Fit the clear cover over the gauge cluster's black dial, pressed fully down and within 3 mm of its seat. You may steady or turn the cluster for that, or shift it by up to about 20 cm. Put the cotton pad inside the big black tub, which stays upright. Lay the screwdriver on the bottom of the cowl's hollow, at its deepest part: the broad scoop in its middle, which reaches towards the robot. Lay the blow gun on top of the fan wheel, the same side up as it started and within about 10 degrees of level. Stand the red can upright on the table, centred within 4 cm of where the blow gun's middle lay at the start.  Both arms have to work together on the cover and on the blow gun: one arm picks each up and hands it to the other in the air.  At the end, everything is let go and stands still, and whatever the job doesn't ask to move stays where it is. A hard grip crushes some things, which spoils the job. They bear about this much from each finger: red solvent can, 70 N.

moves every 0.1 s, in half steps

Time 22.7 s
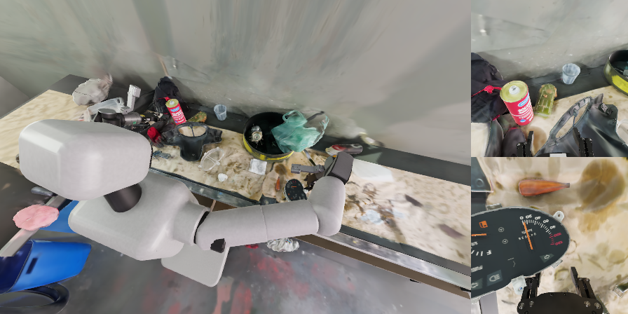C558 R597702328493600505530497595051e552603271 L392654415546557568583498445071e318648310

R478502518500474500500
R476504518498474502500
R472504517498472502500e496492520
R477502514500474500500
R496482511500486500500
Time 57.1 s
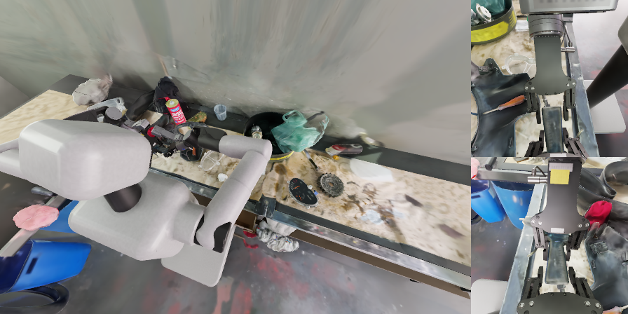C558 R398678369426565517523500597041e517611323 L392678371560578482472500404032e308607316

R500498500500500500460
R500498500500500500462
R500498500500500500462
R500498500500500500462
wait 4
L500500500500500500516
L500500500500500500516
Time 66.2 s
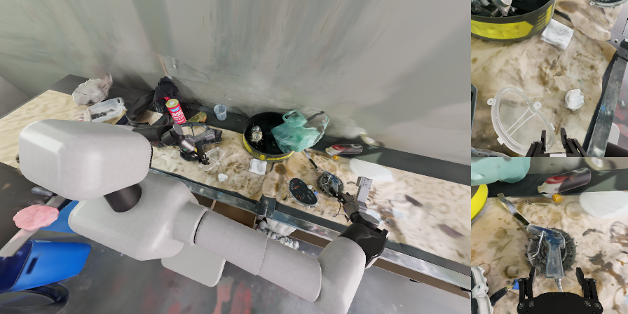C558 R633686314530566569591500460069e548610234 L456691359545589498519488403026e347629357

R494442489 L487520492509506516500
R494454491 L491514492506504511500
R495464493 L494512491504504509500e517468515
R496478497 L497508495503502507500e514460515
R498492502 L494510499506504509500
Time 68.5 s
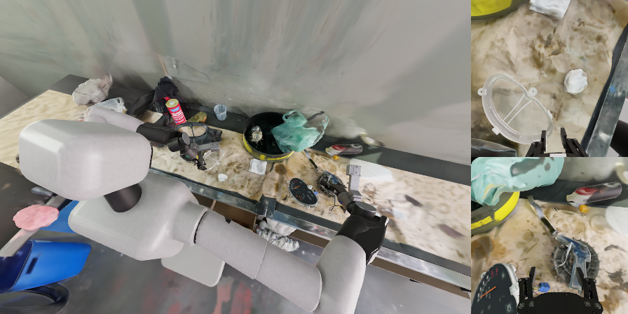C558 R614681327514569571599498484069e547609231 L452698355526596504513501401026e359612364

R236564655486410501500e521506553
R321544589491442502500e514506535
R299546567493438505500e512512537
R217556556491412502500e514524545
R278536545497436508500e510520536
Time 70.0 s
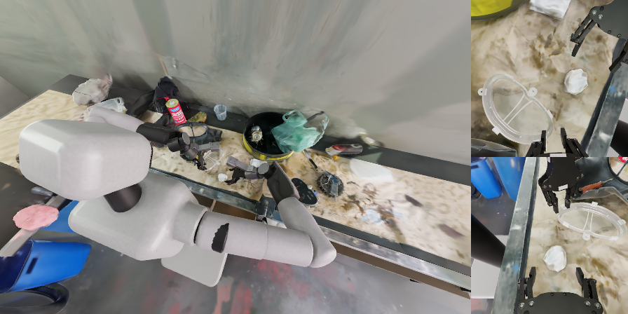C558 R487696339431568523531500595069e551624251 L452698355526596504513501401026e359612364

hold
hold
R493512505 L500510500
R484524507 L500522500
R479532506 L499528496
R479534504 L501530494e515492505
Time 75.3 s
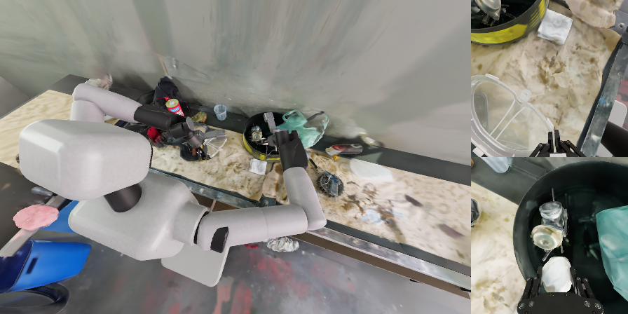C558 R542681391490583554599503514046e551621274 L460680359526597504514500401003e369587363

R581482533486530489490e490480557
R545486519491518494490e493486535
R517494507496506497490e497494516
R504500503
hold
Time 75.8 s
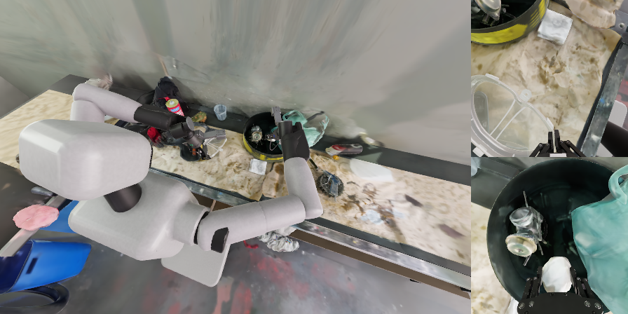C558 R551678394499586550600500503046e550619280 L460680359526597504514500401003e368587363

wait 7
R503532494 L495498503504510499499
R504560491 L490494508507522497499
R505572483 L487494506505522497499
R506572487 L487494506505524495499e473488491
R508574491 L485494505507532493499e472478487
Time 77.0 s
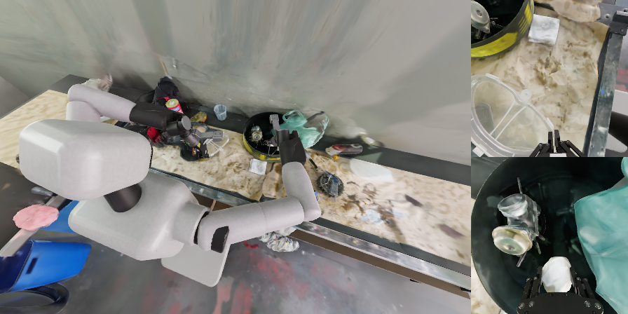C558 R552692393499586551600499503046e549622280 L458679361530595503493506400003e363587362

R503552492 L486496510507520497499
R500538502 L484496509505518497499
R499534516e492502523 L486494510509530496499
R497542518e489506528 L481492513509532494499
R500536520 L481492513509532494499
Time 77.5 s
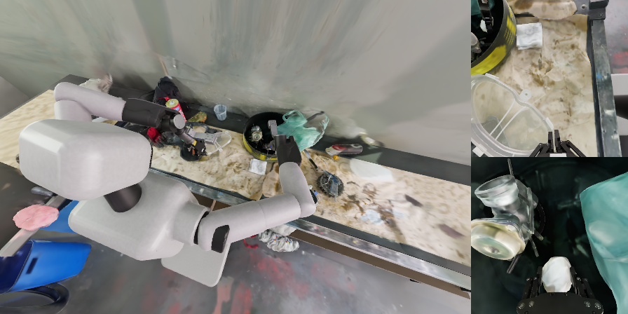C558 R552703395499586551600499503046e548625284 L455677364535594502468514406003e357584359

R499518514500500500517 L479492514509532496499
R498510500498500502517 L479492512509534496499
R501472496500500502514 L483494513507528495499
R501440492 L485494514507522495499
R503418494 L488494512507522495499
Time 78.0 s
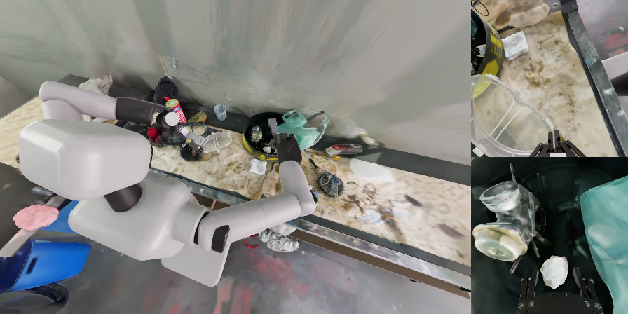C558 R551698395498587549600500503061e548623284 L451675366540592498445522420003e351581356

R502446498 L490496508505512497499
R503448496502500498466 L492496509505510497499
R500436490500500500466 L490496508505518497499
R501416494502500500478 L488496510505522497499e478516498
R502444498502500500495 L492496511505512497499e480520500
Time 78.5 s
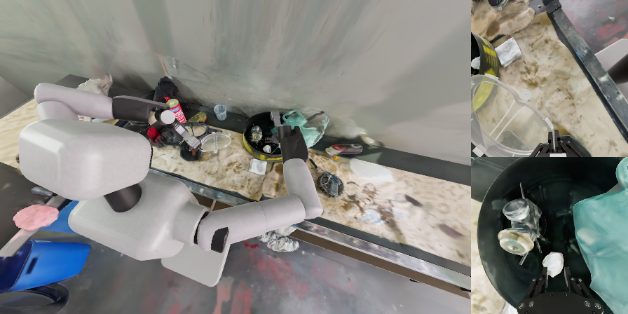C558 R552684393499587550600500503028e550618281 L449674368541591496434527430003e348582355

R503446496 L495496505503512496499
R500438488e506464487 L493496505505520495499
R502418490e507458485 L490496510505522495499
R505446493 L492496509502512498499
R502476500 L490494510507516497499e484516497
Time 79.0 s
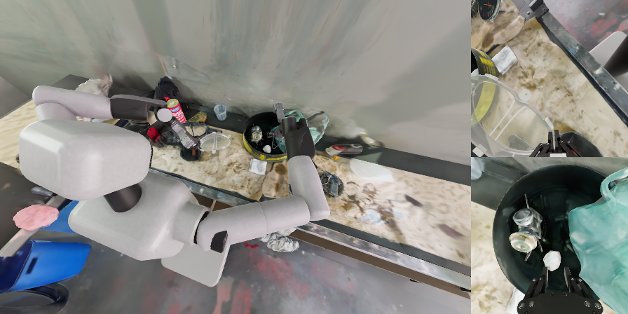C558 R552671391499586550600500503028e551612278 L447673369543590493424531443003e345584354

R500496498 L486492512509528494499e478522496
L485492514508532491499
Re500482500 L485494516509532494499
Re500478500 L485494516509532494499
R504494501 L483494515507532493499
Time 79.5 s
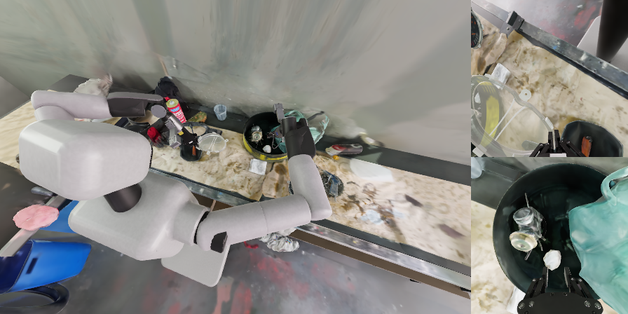C558 R552671391498587550600500503028e551610278 L443671372545588487413540472003e342587353

L481494517507532493499
L483496517509532494499
R498504498 L485494516509532494499
L487492514509532494499e497520506
Re500480500 L494494511505518495499e497518504
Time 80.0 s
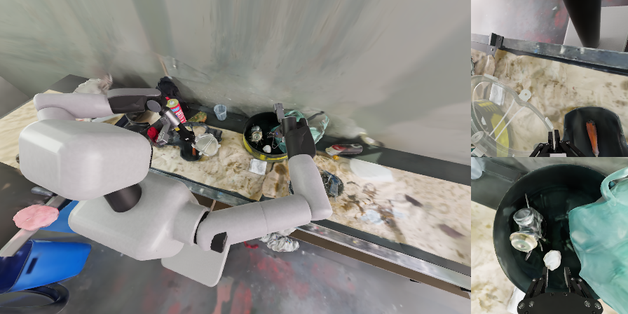C558 R552671391498587550600500503028e551610278 L439669375544587480411546502002e341589354

Re500478500 L495496507503516494499
R504496501 L491496506505522495499
L492494509505520495499
L494494509505518495499
R500504498 L494496509505520495499
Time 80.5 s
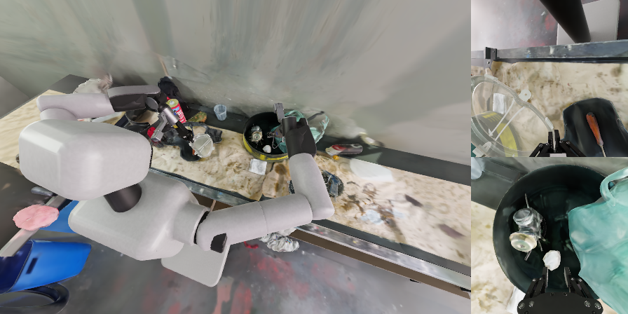C558 R552671391499587550600500503028e551608278 L436668377543587476415548520002e341591355

L495496507505520495499
L497496506503514496499
Re500484502
Re500484502
R504498501 L504500499
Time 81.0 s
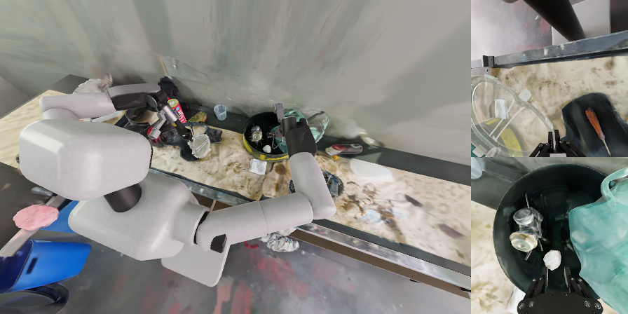C558 R552671391498586550600500503028e551606278 L435668378543587474418549528002e342592355

hold
R498504498
R498504498
hold
hold
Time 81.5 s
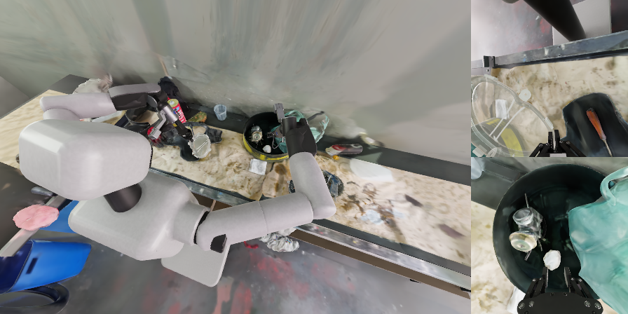C558 R552671391498587550600500503028e551606278 L436668378543586474418549528002e342592355

hold
hold
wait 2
R497498504e500500500
R490494512506496499500e500504500
R479488527514492501500e500510500
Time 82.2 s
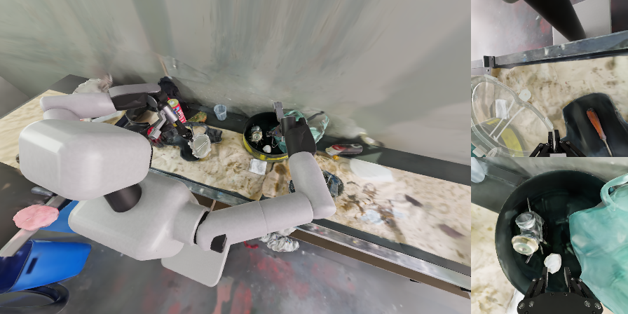C558 R550669394498585553600499505028e551606279 L436668378543586474418549528002e342592355

R465484536518488501500e500516498
R455478545524482500500e500520500
R440468552530478501500e500524498
R430460548534474502500e501526496
R418446546538470501500e501530494
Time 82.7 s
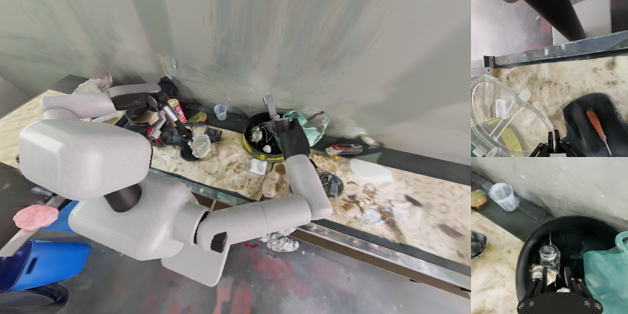C558 R536659407485566573597495524028e551611278 L436668378543586474418549528002e342592355

R410436538543466500500e501534492
R399426528547460498500e500536490
R394420511547458497500e500536488
R392414492548456493500e499536486
R387412471551454489500e499538484
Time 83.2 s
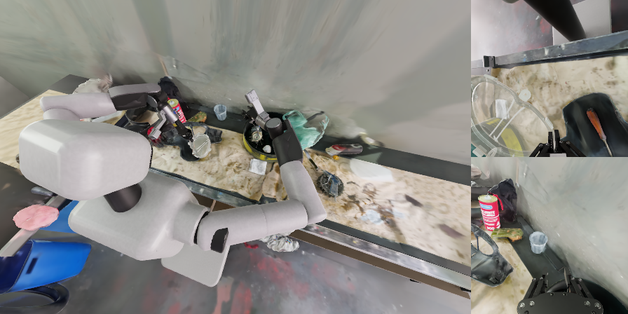C558 R508635411456531584581472552028e551619276 L436668378543586474418549528002e342592355

R391418450551452487500e498538479
R393430428552450481500e498536477
R402444413551452477500e496534477
R411462400548452472500e496534475
R422480392547454468500e496532475
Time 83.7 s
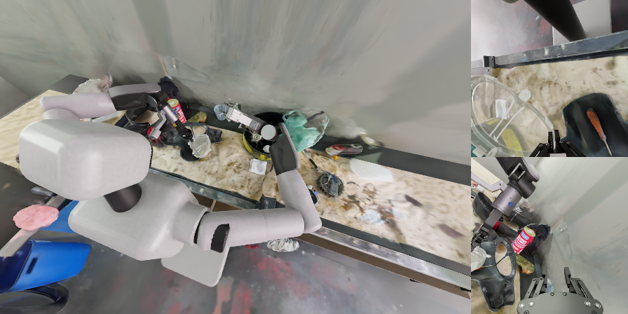C558 R481618390424507564542430558028e550628271 L436668378543586474418549528002e342592355

R435500390545458464500e495528473
R449520391542460459500e495526473
R462536395539462456500e495524473
R477548406536468458500e495520473
R489558419532472457500e495518473
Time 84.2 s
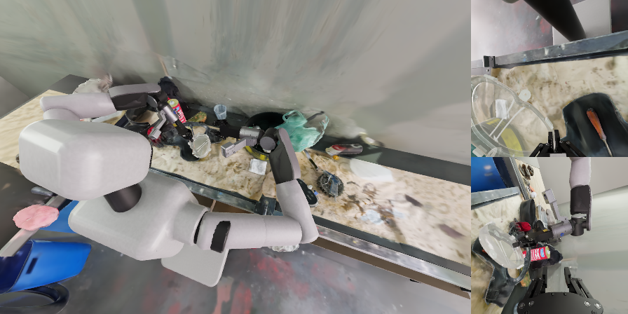C558 R470625363410521539491405531028e549634264 L436668378543586474418549528002e342592355

R499564429528474456500e496514475
R509562443526478460500e496512477
R515558454521484463500e496510479
R517552462516486468500e497508481
R517542473513490474500e497506485
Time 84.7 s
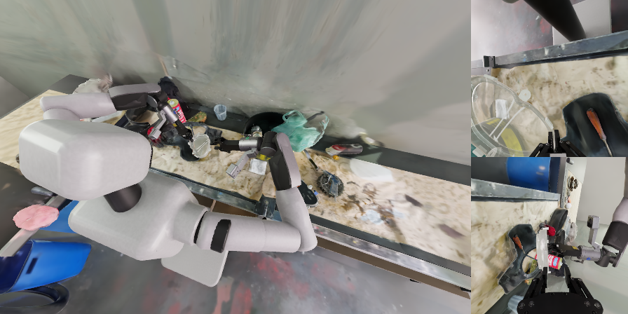C558 R472639350415544530456410507028e548637260 L436668378543586474418549528002e342592355

R515532483510494479500e498504487
R510518490504496489500e499502494
R505508495e501500496
R502504500
R502502500
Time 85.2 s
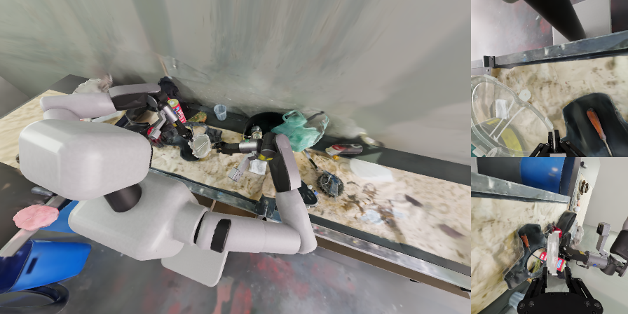C558 R474642348418549529450414502028e548637259 L436668378543586474418549528002e342592355

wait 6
R489510506
R477518512
R470518509
R475514505
R479510504
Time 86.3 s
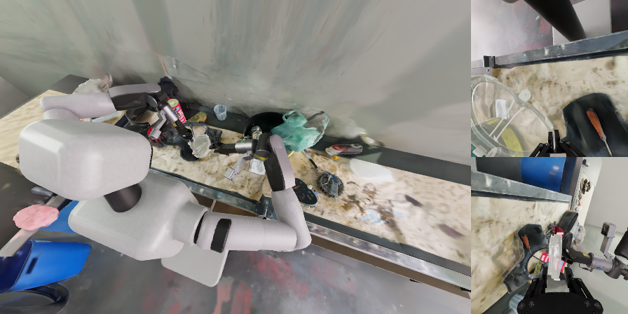C558 R469646350418549530449414503028e546641261 L436668378543586474418549528002e342592355

R481508505
R487504502
R489504502
R487506504
R485506503e500500510
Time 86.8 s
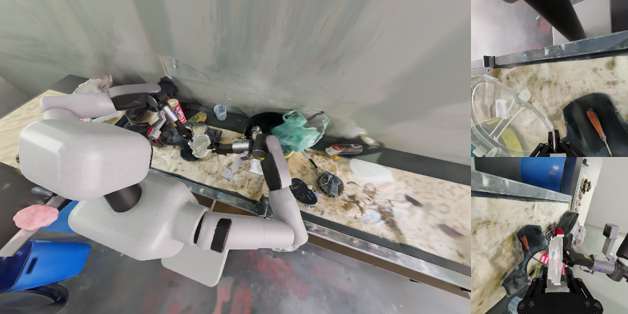C558 R466648351418549530450414503028e545643263 L436668378543586474418549528002e342592355

R486506501e501498508
R492502501500498498471
R496498501500498500471
R498496502500500500484
hold
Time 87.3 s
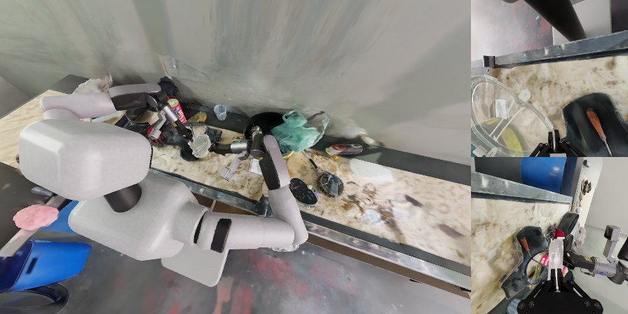C558 R465648351418550529449414503002e545643264 L436668378543586474418549528002e342592355

hold
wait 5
L498500500500500500523
L498500500500500500523
L500500498500500500517
hold
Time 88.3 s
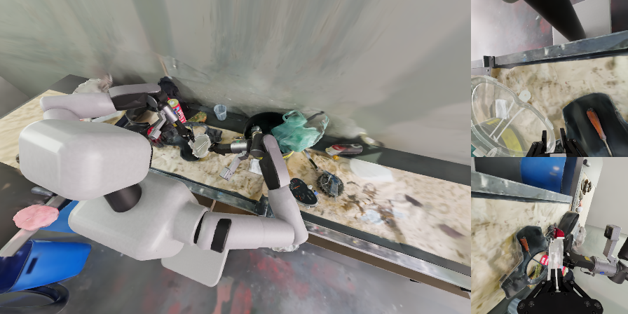C558 R465648352418550529449414503002e545643264 L436668378543586474418549528023e342591355

hold
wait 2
L486474510
L472448517500498500500
L466438528
R511502496496504509498 L468454533494488497540
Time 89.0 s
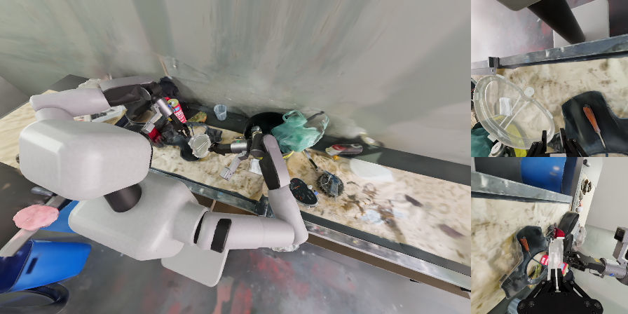C558 R465648351418548529450413503002e545643263 L431658381544586473418551526030e340589353

R520502491492508519498 L466470539487478495540
R530510489488512520498 L464488542483472495534
R531512487488512520498 L468498543483468493515e477522492
R531512487488512520498 L468502541481468492506e477528494
R530512489488512520498 L471502537479468492500
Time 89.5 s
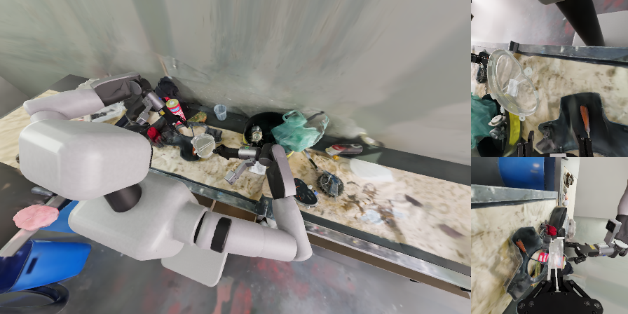C558 R471648349413535534467406513002e545642252 L424655390557577473419558496070e335591350

R530512489488512520498 L472504540479468492500
R528512489488512520498 L468506539479468494500
R529512487486512520498 L468508539479468494500
R529512487486512522498 L468506539479468494500e485524495
R531512487488512522498 L466508539479468494500e483526493
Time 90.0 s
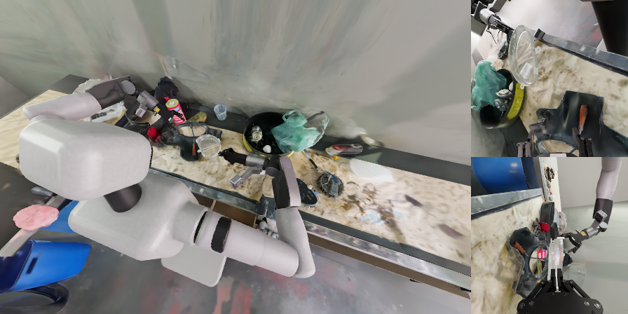C558 R478649346411522540487404524002e544641242 L418655399570568477429560462070e332594349

R530512489488512520498 L470504539479468492500
R528512489488512520498 L471504537479470492500
R529512487488512520498 L469506537479470492500
R529510487488512522498 L469506537477468492500
R528510489488512522498 L469506537477468494500
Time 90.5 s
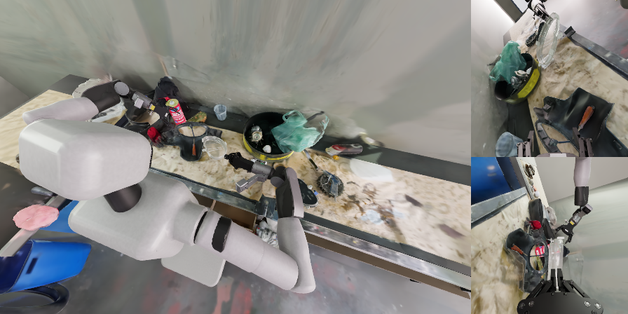C558 R485650343412509547508406533002e541640234 L411654409581557486449555433070e328598347

R528510489488512522498 L467508537479468494500
R528510489490512521498 L469506537479470494500
R530510489490512521498 L469506537479468492500
R530510489488514522498 L469506535479470492500
R529510487488514522498 L469506535479470492500
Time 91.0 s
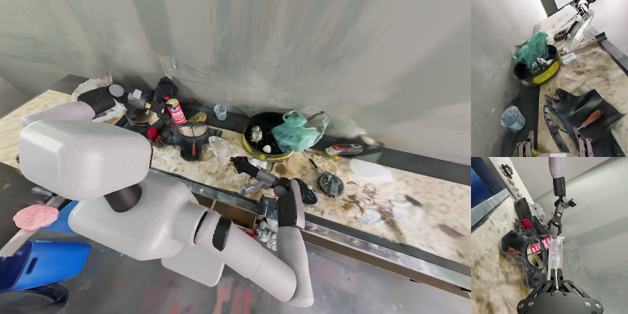C558 R492650341417497556529412539002e538640227 L404654419587549499475543413070e326601345

R529512487488512522498 L469506537479470494500
R530510489488512520498 L469506537479468492500
R530510489490512521498e480508476 L469504537479468492500e486516487
R528510489490512521498e476512475 L469506535477468492500
R530510489490512521498 L473500536479468490500
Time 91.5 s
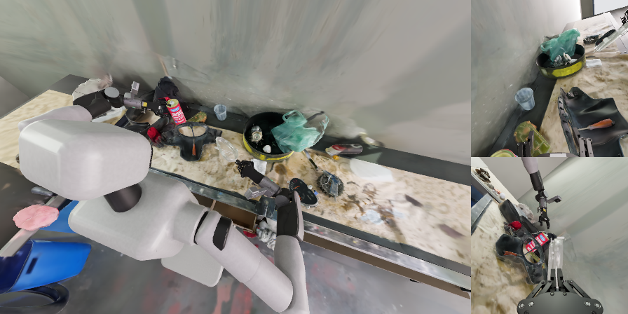C558 R498651338424487564548423542002e534640221 L397655429588544516505525403070e323603342

R530510489488512520498 L473502536479470492500
R529512487488512522498 L473502536479470492500
R529510487488512522498e474508475 L473502536479470492500
R531510487488512520498e470512474 L471502535479470492500
R532508490490514521498 L473502536479470492500
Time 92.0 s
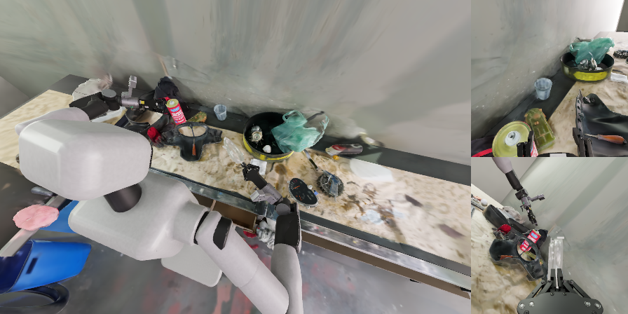C558 R505652335434480573566438543002e530640216 L390655438585542532533504406070e321604340

R530510489490514521498 L473500536481470492500
R529512487488512520498 L475496534481470490500
R529510487488512520498 L475496534481470490500
R527510487488512520498e466514475 L475498536479470492500
R526510489490512523498e460520476 L475496536479470492500
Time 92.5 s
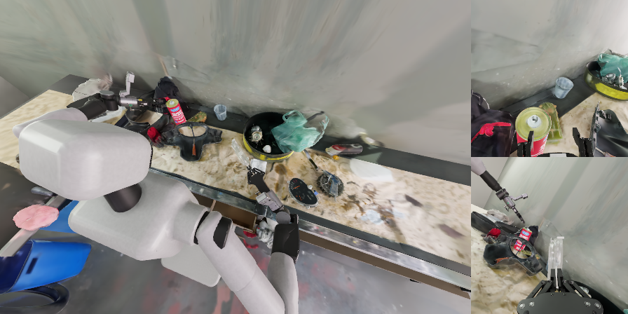C558 R513654333446476581580455540002e525639211 L383656447577544547558484420070e320604339

R518502493495508513498 L486494522491484494500
R514504492494506509498 L489494518493486495500
R518504493494506513498e476508485 L483498523487482495500
R516506491494506513498e472514487 L484500521487482495500
R511500496499506508498 L493494515494490497500
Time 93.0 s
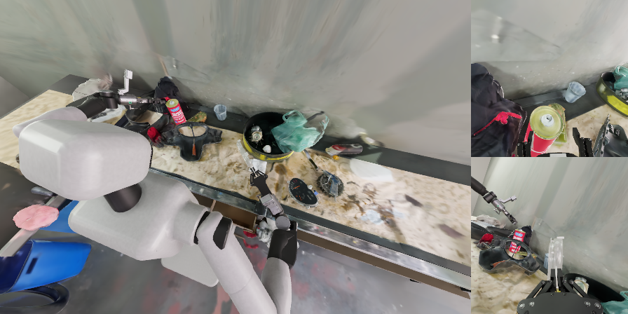C558 R517655331454475585586466537002e520641208 L379656452571546553568473432070e320604339

R509500498499504506498 L494496511496492497500
R509502496497504508498 L491496515494490497500
R509504496495504507498 L491498515494490497500
R509504496495504507498e481506492 L494496513494490499500
R509502496497504508498e481510492 L494498513494492499500
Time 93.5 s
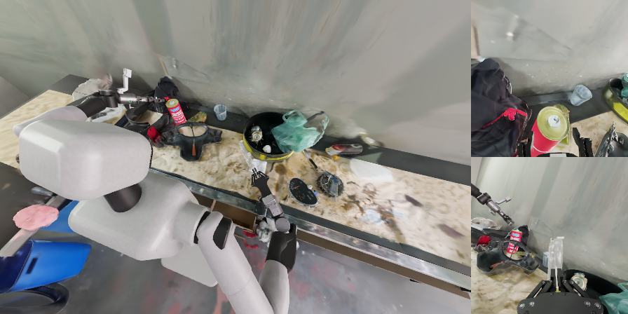C558 R519655330458475587589472535002e518642206 L377656455567547557573468440070e321603339

R509500496499504506498 L495496513494492497500
R507500497 L496498509496494497500e500508500
L497500504e498508500
hold
L496502501
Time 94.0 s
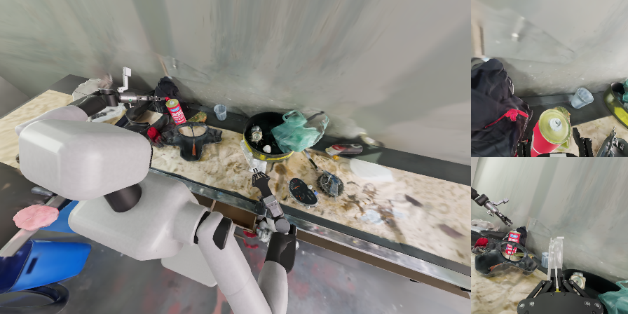C558 R519655330459474587590473534002e516642206 L377655457566547558574466443070e321604340

hold
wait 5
R508500501499504504498e496500497
R530500503495510513498e495498495
R560500505489518524498e491494492
R589504502486524532498e488492488
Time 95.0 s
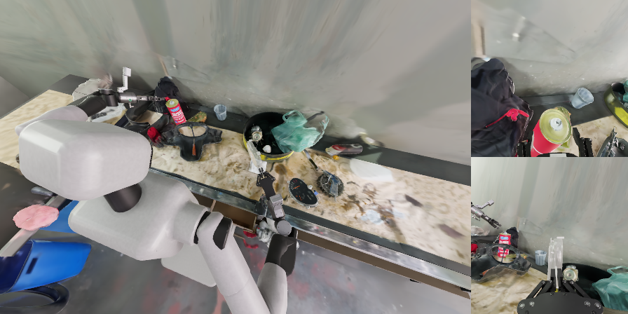C558 R529655331471474592596488526002e515641205 L376655457566547558575466443070e321604340

R609510494484530542498e484490485
R625520482481536549498e481488482
R632532469480536555498e477484480
R630540457481536561498e477484480
R622546445482534564498e477482480
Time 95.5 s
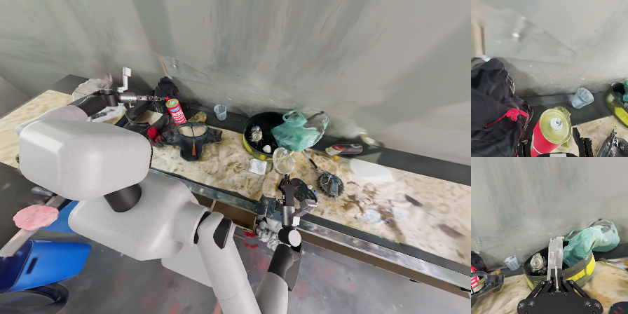C558 R562662324513487598591541493002e510638200 L376655457566547558575466443070e321604340

R606548434484530562498e475480479
R588548429487528561498e475478479
R568544429491524559498e477478482
R547534433496518556498e479478484
R533526441499514551498e480480486
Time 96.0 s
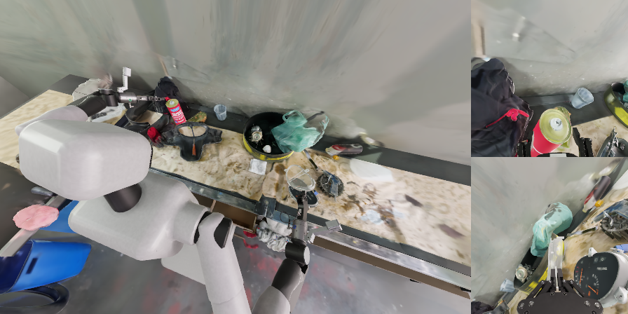C558 R581673307534509593552581473002e505633196 L376655457566547558575466443070e321604340

R522518449500510543498e482482489
R512510459500506533498e486484489
R507504471500504522498e489488492
R503500482502502513498e493492495
R501500492e496496497
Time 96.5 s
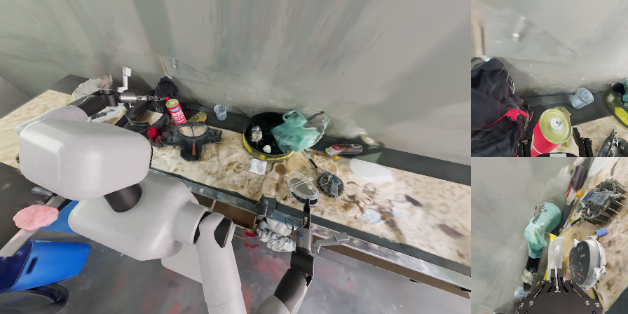C558 R583675300536516592530591472002e502630194 L376655457566547558575466443070e321604340

hold
hold
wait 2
R505518495 L518516513
R512536490 L532532526
R509528494 L527526517
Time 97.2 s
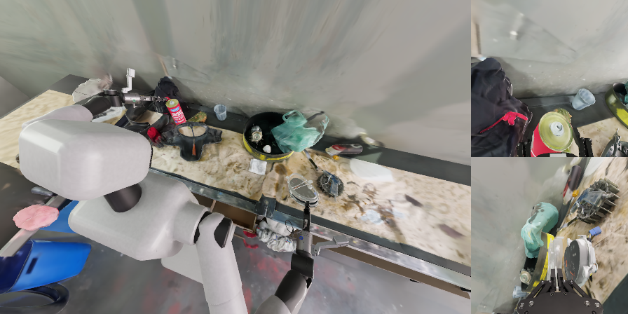C558 R584679298536517592530591472002e503631195 L380658460567547558574466442070e324605344

R506518499e495526507 L521524516
R506516499e493528507 L520524522
R509516496 L525526519500502500500
R506510499 L516516513
R504510501 L510514510
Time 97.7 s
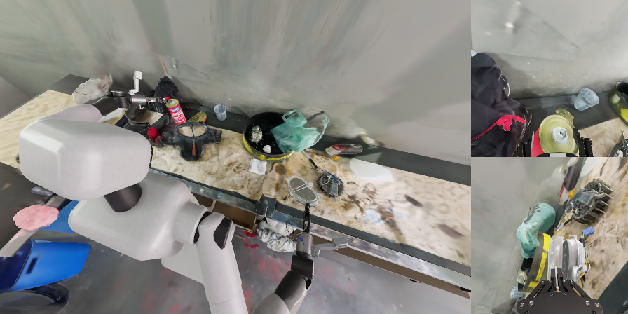C558 R586683296536516592530591472002e502635196 L384663464567548557574466442070e329606349

R502508502 L511514508
R502506500 L511516506
R504504503 L509512506
R504506503 L506510503
R502508502 L502510500
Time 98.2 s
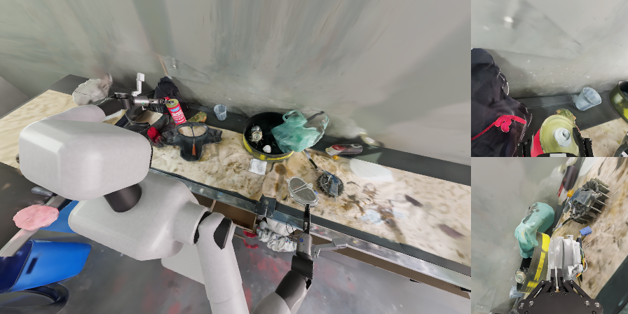C558 R586685296536516592530591472002e503636196 L386667465567548557574466442070e331608351

R502508500 L502512500
R504504501 L502510500
R504500503 L502504500
R501500504
R499500504
R499498504
R501498504
hold
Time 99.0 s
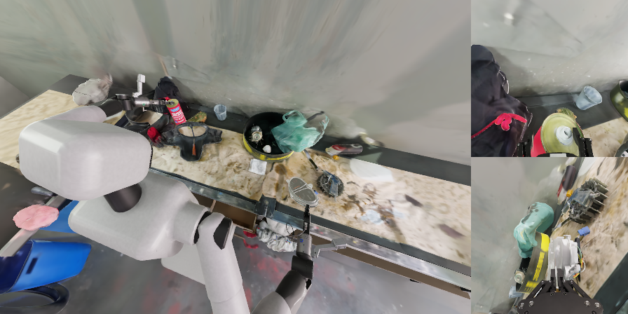C558 R587686296535516592530591472002e504637197 L386669465567547557574466442070e332609351

hold
hold
hold
R500500500500502500514 L500500500502500500460
R500500500500502500508 L500500500502500500460
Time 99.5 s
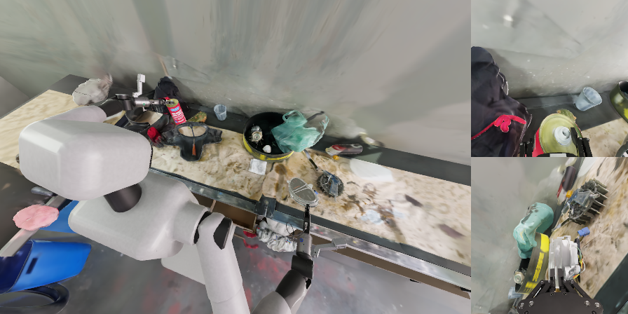C558 R587686296536516592530591472008e504637197 L386668465567547558574466442063e332609351

L500504500500500500460
L500504500500500500460
L498504498500500500460
hold
hold
